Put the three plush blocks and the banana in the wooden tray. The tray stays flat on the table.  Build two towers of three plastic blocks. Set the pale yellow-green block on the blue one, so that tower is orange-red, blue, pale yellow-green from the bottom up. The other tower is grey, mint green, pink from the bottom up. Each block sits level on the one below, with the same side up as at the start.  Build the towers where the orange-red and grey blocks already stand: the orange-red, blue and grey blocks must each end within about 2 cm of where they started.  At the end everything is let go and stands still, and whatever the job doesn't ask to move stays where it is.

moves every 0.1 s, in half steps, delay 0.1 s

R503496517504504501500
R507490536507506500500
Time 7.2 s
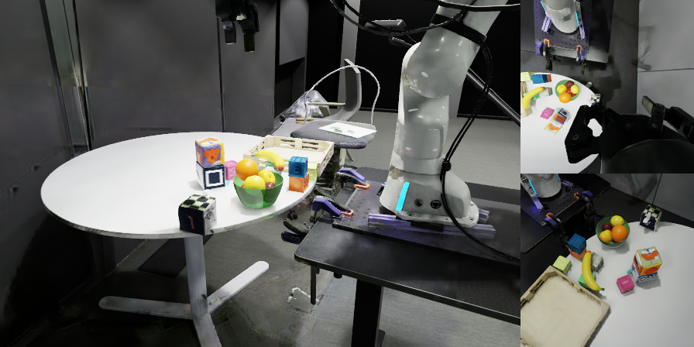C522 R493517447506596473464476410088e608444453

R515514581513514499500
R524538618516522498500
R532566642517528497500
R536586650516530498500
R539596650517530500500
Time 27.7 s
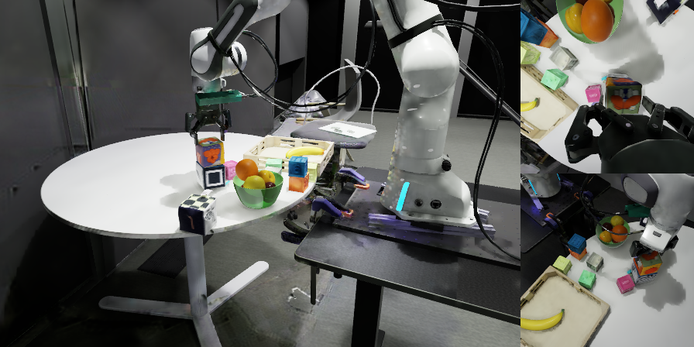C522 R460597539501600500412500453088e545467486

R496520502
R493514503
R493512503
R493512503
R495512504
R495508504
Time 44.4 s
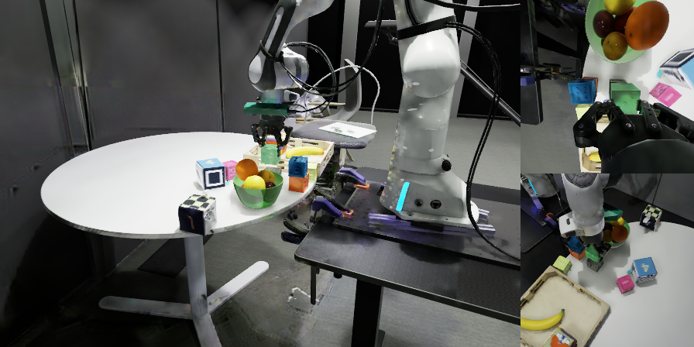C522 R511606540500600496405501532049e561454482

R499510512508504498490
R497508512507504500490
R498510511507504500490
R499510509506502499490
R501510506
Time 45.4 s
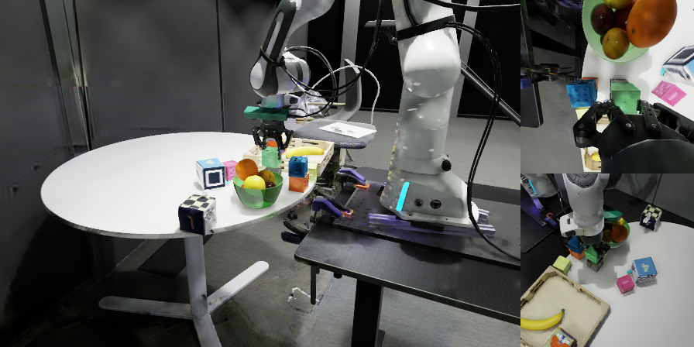C522 R511607541500600499406500533049e560455482

R501496503
hold
hold
R497498501
R497498501
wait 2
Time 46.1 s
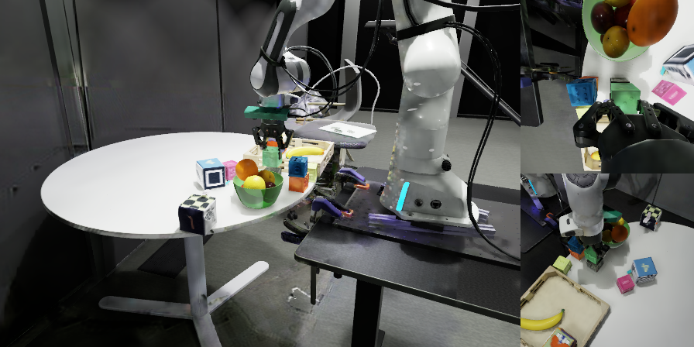C522 R511607541500600500406500534049e559455482

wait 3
R500510500
R500520500
R500526500
R500532500
R496530502
R495526504
R494520505
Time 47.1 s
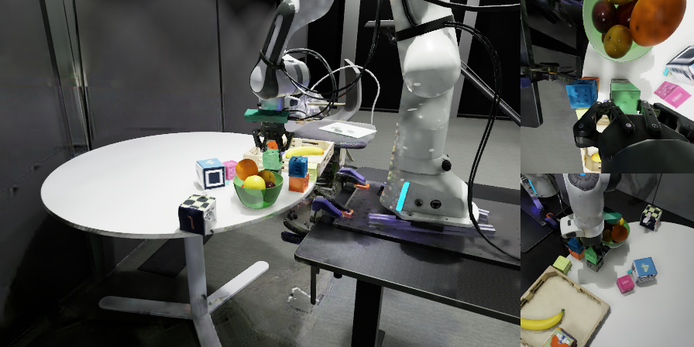C522 R511610541501600500406501533049e558456483

R494514505
R494510505
R494510505
R497510505
R499508504
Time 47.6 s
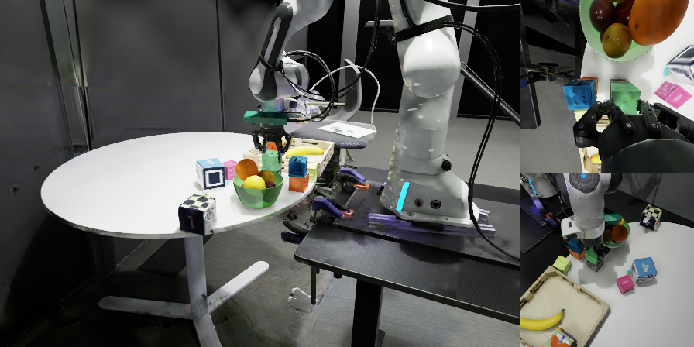C522 R511611541500600499406500533049e557457484

R501506503
hold
hold
R498498499
hold
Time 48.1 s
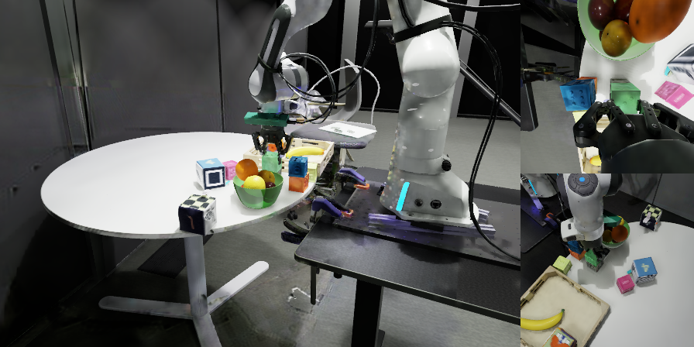C522 R510612542500600499406500533049e556458484

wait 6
R501498498500500500539
R501496498500500500539
R501496498500500500539
R501496498500500500533
R498466499500502500520
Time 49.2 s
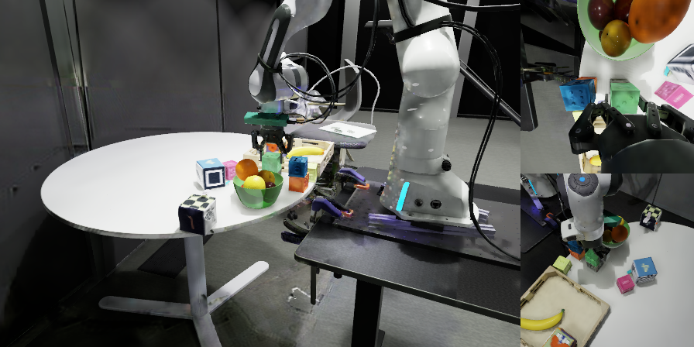C522 R510612542500600499406500533081e557457484

R494438501500504500507
R474416509501512498500
R457402514499522497500
R424422526499536497500
R401452539498548496500
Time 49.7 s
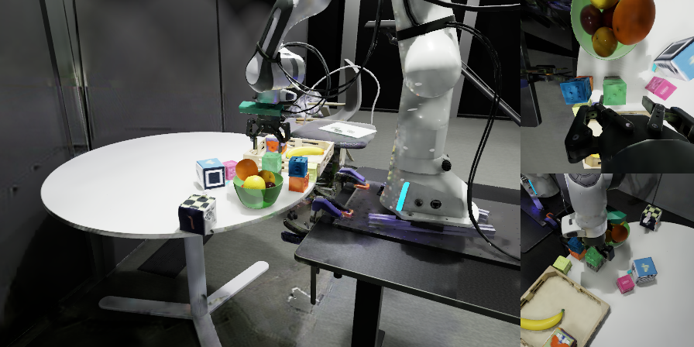C522 R504601545497600500409498542088e558456482

R388498552500554493500
R378538562498558492500
R379580565500556490500
R381608565500554490500
R404618553500544490500
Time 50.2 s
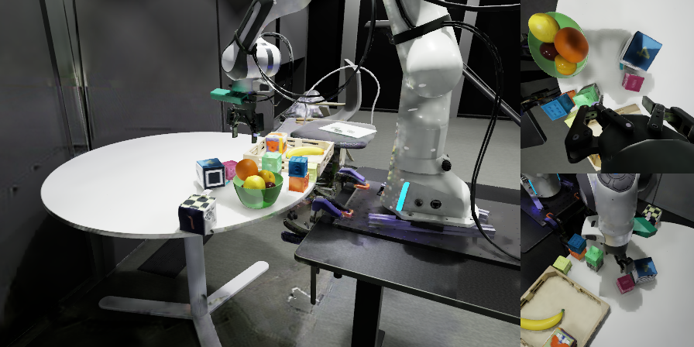C522 R483601553496600500428498569088e549463484

R426614542498534492500
R456582526500520493500
R477546516499512494500
R490518508498508496500
R496500502497508498500
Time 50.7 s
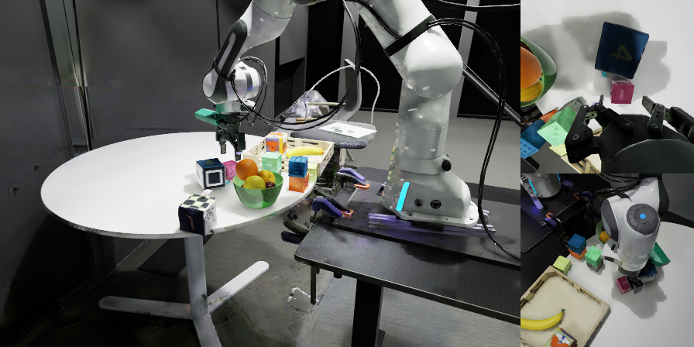C522 R474615558499600501436499577088e536477488

R500498500497508498500
R503500499497506498500
R503500499497504498500
hold
hold
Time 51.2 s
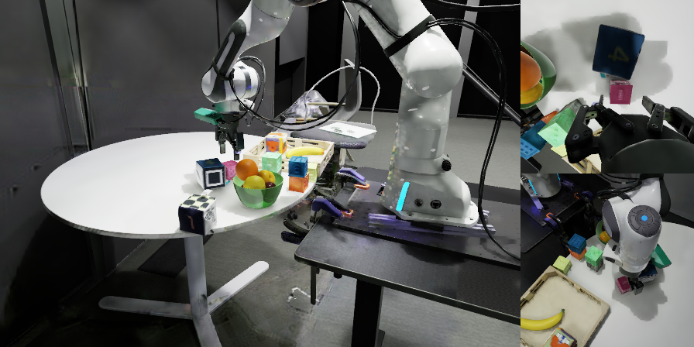C522 R474615559500600499438500579088e536477489

hold
R500504500
R500504500
hold
hold
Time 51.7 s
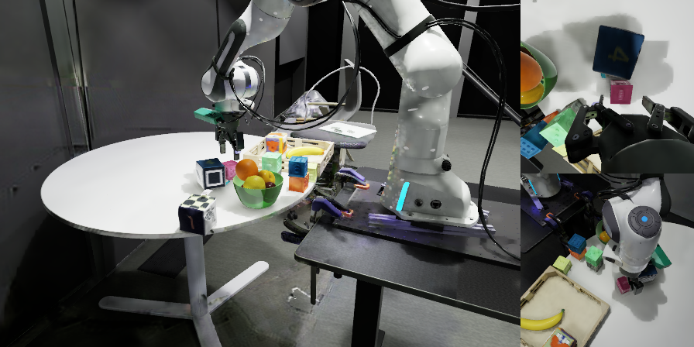C522 R474615558500600499439501579088e536478489

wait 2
R502526501503500499500
R500550500
R499560502
R497564505504502501500
R494550508
R492534509
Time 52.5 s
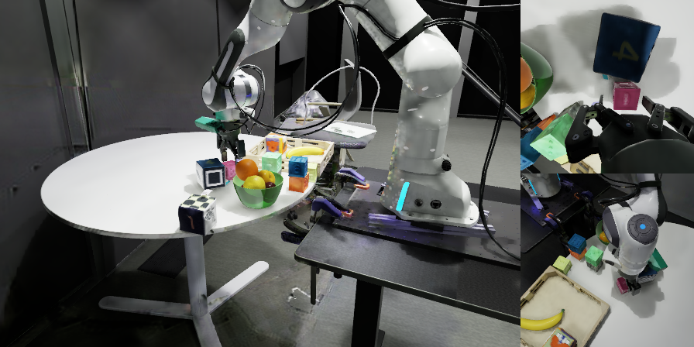C522 R475625557502600499438502579088e534482490

R489516509
R488504507
R489498505
R491496503
R492498502
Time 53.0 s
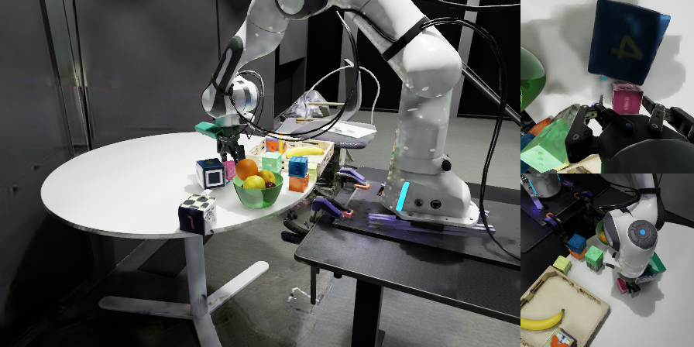C522 R475626558502600499438502579088e532484491

R492498502
R494498501
hold
hold
hold
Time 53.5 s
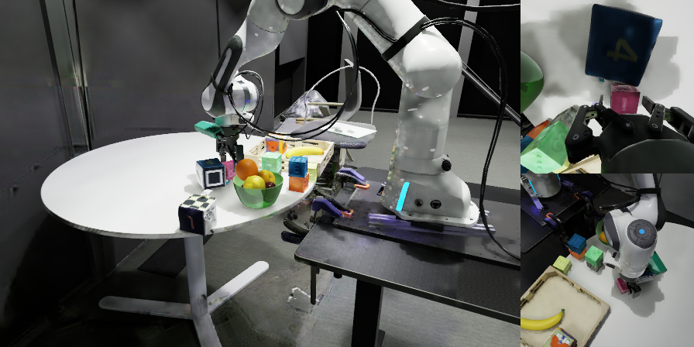C522 R473626559500600500440500580088e532484491

hold
hold
hold
hold
hold
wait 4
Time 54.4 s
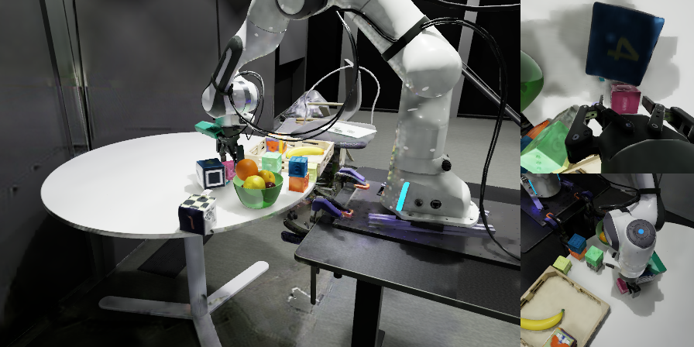C522 R474626558500600500439500579088e532484491

R500498500500500500460
R500498500500500500460
R500498500500500500460
R500498500500500500460
R500496500500500500460
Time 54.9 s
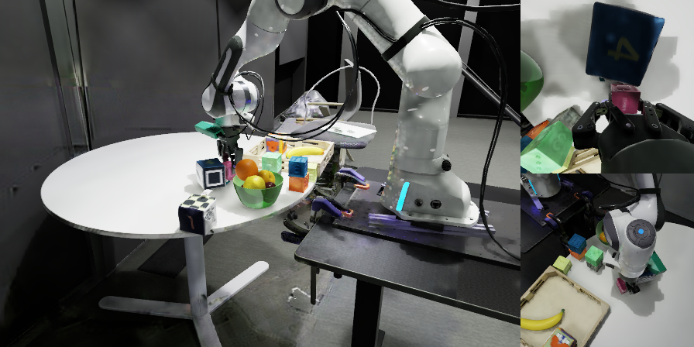C522 R474626558500600500439500579049e532484491

R501498498498500499460
R504466498498498499460
R507434497498498499460
R521388490498492499490
R541350479498484499490
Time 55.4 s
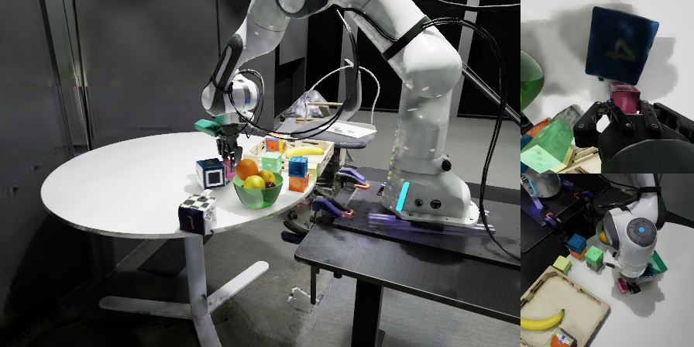C522 R473622559499600501438499579049e535480489

R572336462498472496490
R601334448498464496490
R630358433496454495490
R651380424497446493490
R662418419499440494490
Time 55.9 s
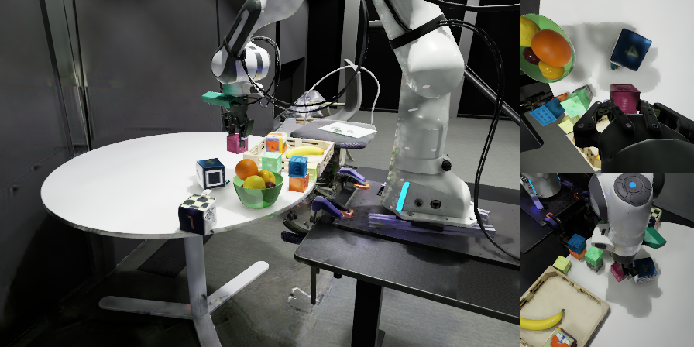C522 R486596554499600500422499563049e550462482

R665444416501436496490
R635482430501446498490
R605512445502456501490
R563514471503472499490
R533508494506484499490
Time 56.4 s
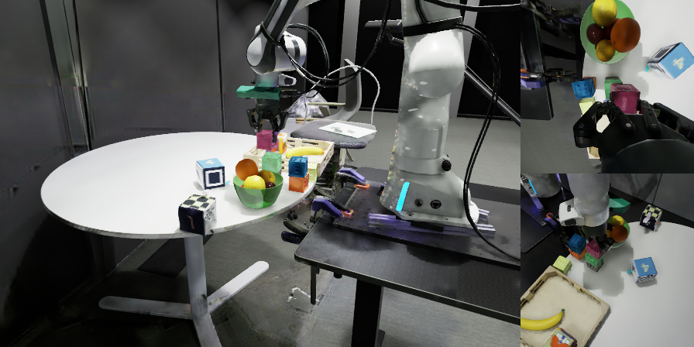C522 R509594540500600498407500536049e567450477

R512494508506492499490
R503486514506494499490
R502484516506496499490
R502484516506496499490
R501484513
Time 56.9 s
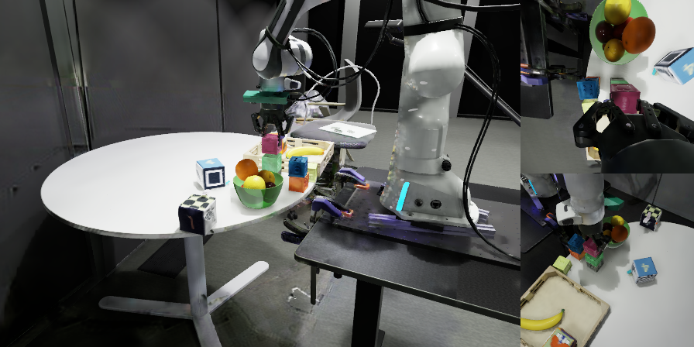C522 R510595540500600499405500533049e569450477

R500486510
R501490506
R501496503
hold
R501504496
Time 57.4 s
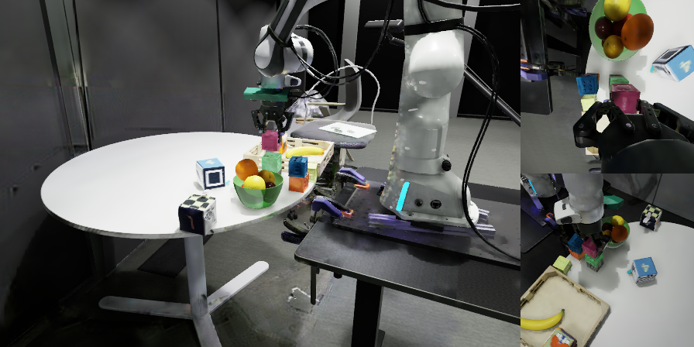C522 R510593542500600501405499533049e570449477

R501504496
R501504496
R501504496
R502504497
R503504499
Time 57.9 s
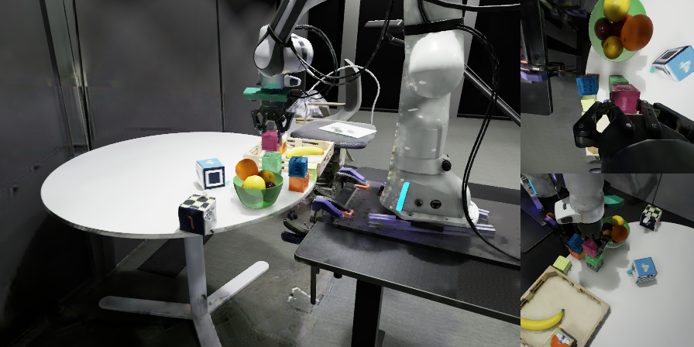C522 R510593541500600500406500533049e570449477

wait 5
R501512498
R502524497
R501528498
R499532502
R496528507
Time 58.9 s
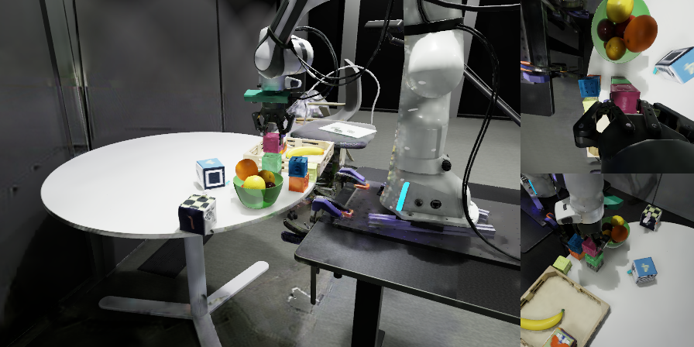C522 R512595540502600499406502533049e569450477

R494524508
R493518507
R490512508
R488508507
R488506507
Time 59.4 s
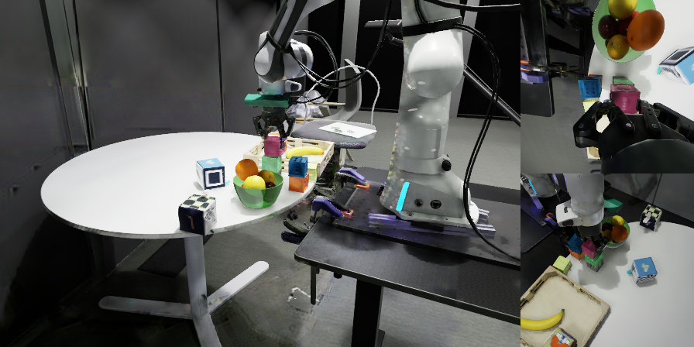C522 R512597540502600500406502533049e567450478

R488506507
R491508506
R495506504
R496506502
hold
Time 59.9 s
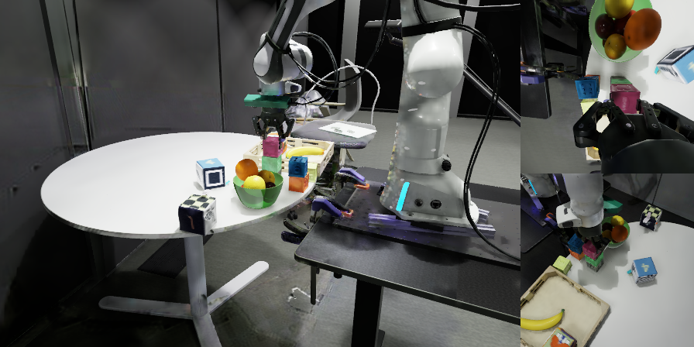C522 R511598541500600500406500533049e566451478

hold
hold
R497496501
R497496501
hold
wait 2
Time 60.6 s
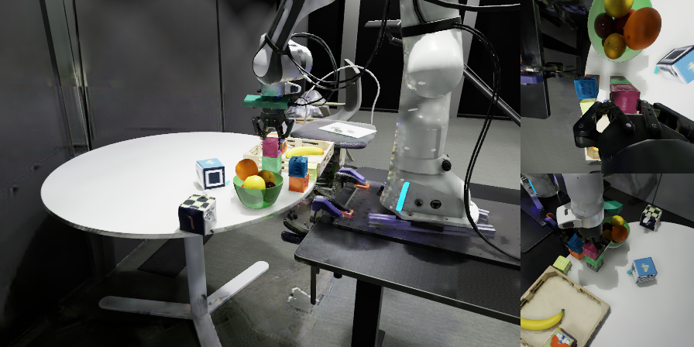C522 R511598541500600501406500533049e566451478

hold
hold
R501498498498500499540
R501498498498500499540
R501498498498500499540
R502498497498500499533
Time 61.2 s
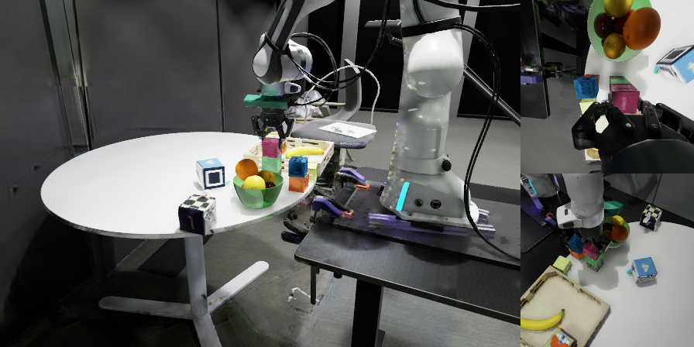C522 R511598541500600500406500533075e566451478

R498468496498498499520
R494438498498496499507
R465420498500482500500
R443410498500472500500
R409434496502454501500
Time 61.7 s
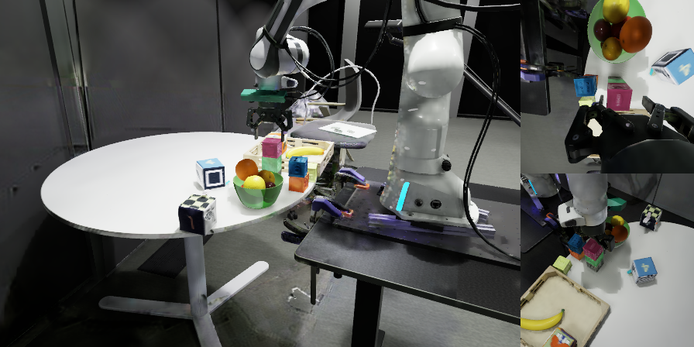C522 R504589541499600498403500525088e567451477

R381464497503440499500
R365506500504434498500
R354542505503432495500
R351580510502434494500
R353602514502436494500
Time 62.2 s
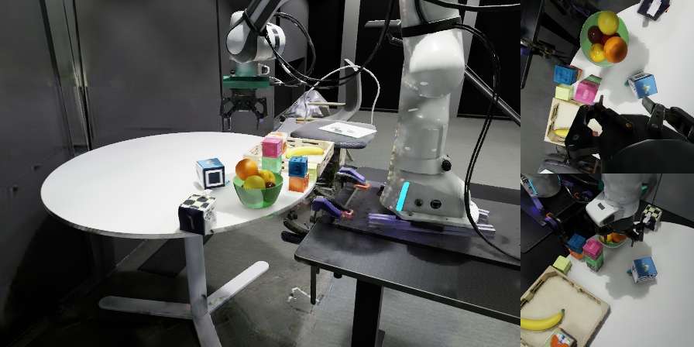C522 R479588538498600499402498483088e557456478

R365620517502442494500
R376626520501448496500
R406620521501462498500
R429610522500474500500
R458574522502486501500
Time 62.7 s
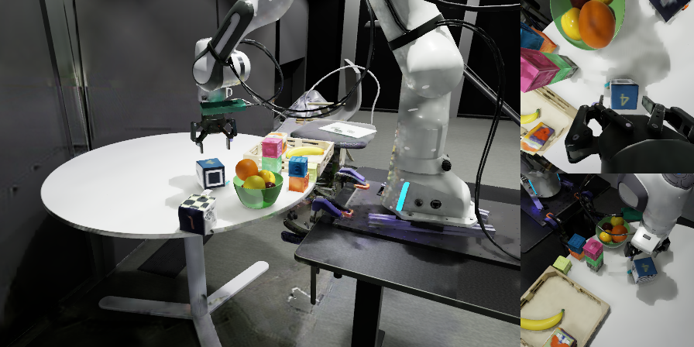C522 R462607537502600499410501456088e541469483

R475542519501494503500
R486516517
R489502512
R494498508
R497502505
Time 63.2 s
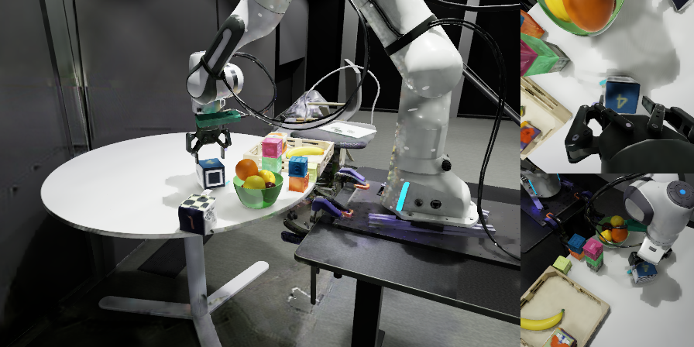C522 R459612539502600499411501454088e536475485

R499502504
R499502504
hold
hold
hold
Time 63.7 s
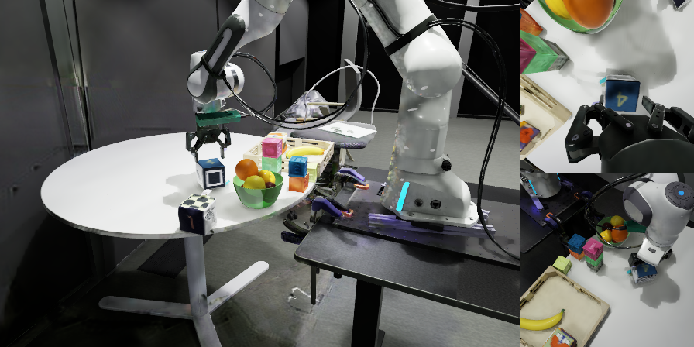C522 R459612540501600499411500454088e536476486

R501504498
R501504498
R503504499
R503502499
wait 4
R500504500
R501508503
R499516502
R499522502
R499530502
R499534502
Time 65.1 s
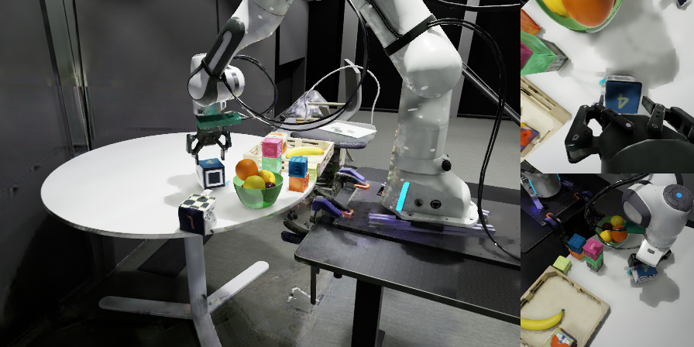C522 R459614540501600500411501454088e535477486

R497536501
R494538501
R493526503
R491514503
R489504505
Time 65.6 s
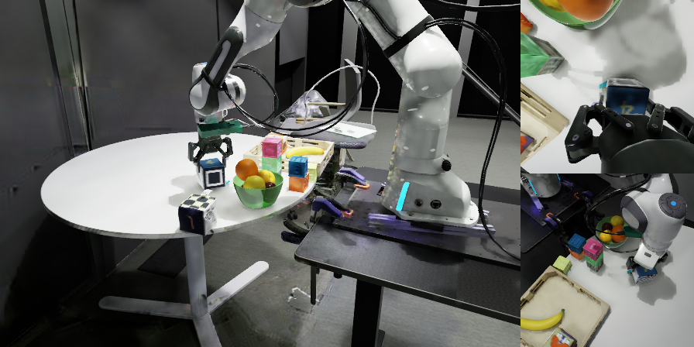C522 R460620539501600500411501454088e534479487

R489498505
R491498506
R495500504
hold
R501504498
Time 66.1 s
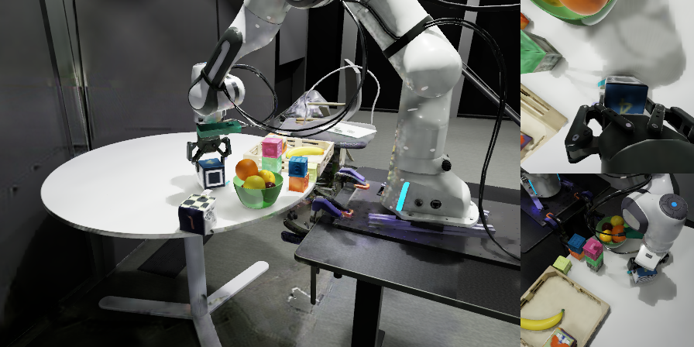C522 R458620541500600500411500454088e533480487

R502502497
R502500497
R502498497
hold
hold
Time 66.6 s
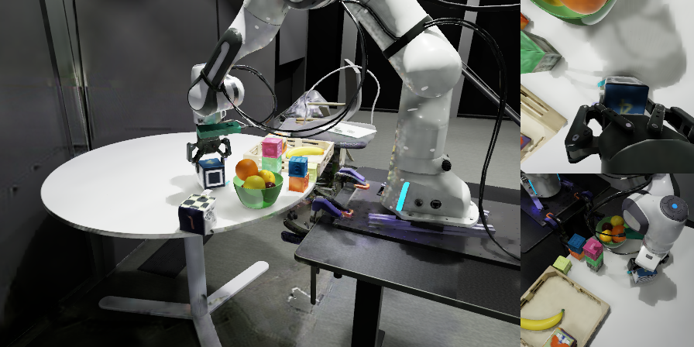C522 R459621540501600499411500454088e533481488

hold
R501498498500502500460
R501498498500502500460
R501498498500502500460
R501498498502500501460
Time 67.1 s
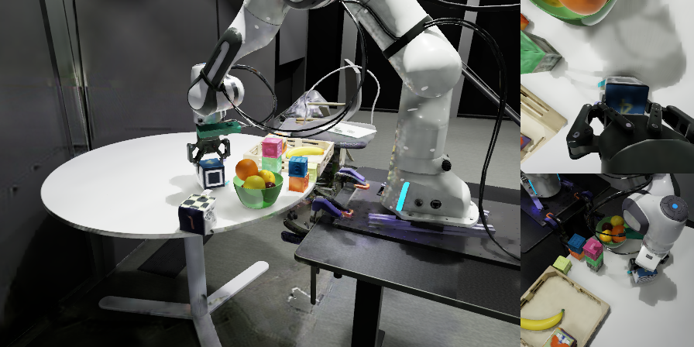C522 R459620540501600499411500454080e533480488

R505472503502502501460
R508446506502504501460
R532422534502516501490
R559404559500526500490
R591406586501538498490
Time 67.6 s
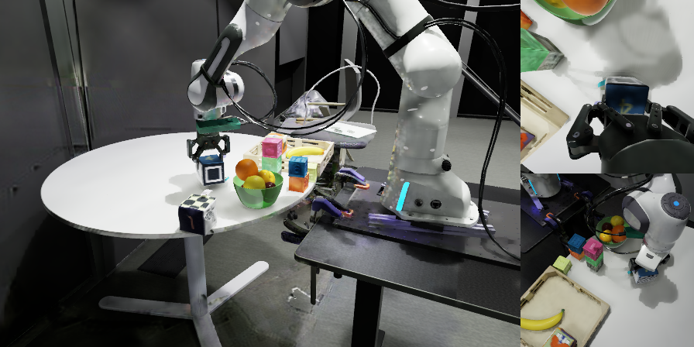C522 R461613546500600500408500460080e536477489

R612416598500546500490
R623436603500552500490
R626450603498554499490
R622464602498554499490
R617470601498554499490
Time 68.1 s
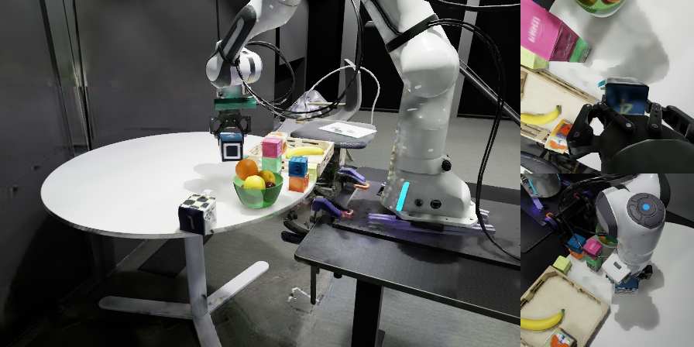C522 R481603569500600500401500489080e544471493

R613478604500554500490
R612482605500554500490
R607490606500554500490
R601500607500552500490
R580518593501544498490
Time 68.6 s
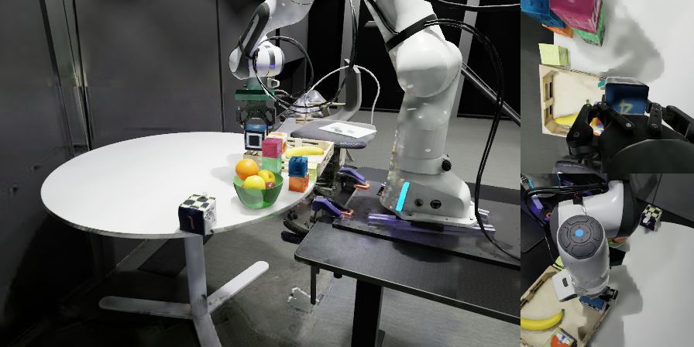C522 R503600589499600499402499521080e548472500

R558536578502536497490
R530536549502524497490
R510528528502514497490
R498516518502508497490
R494504513504506498490
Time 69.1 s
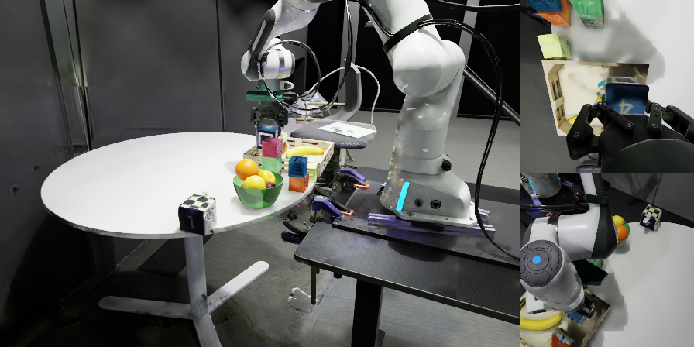C522 R509605596500600498405500531080e549475505

R495500511
R497498508
R500500507
R501502506
R504502505
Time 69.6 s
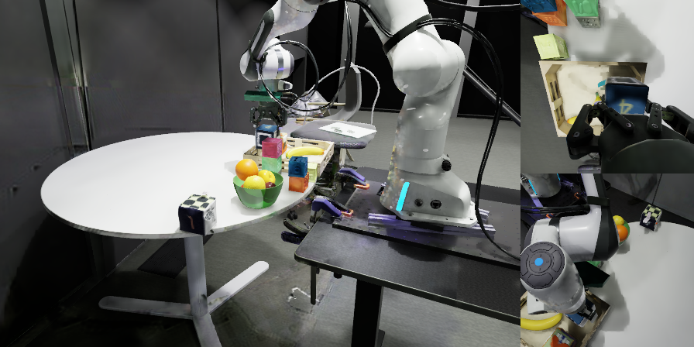C522 R508605596499600499406500534080e549475505

R504504505
R502502504
R502502504
hold
hold
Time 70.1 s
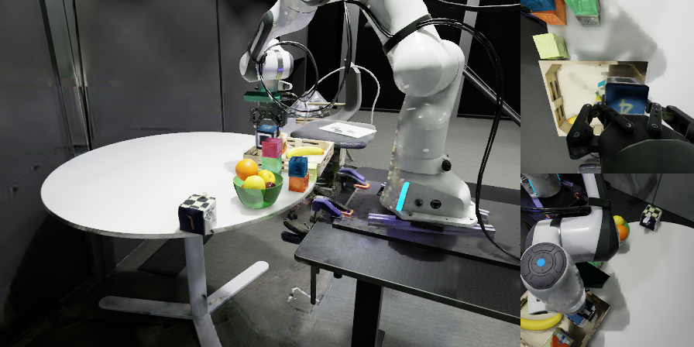C522 R508605597500600500406500534080e548476505

hold
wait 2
R501522498
R502546497498496499490
R502560497
R499568497
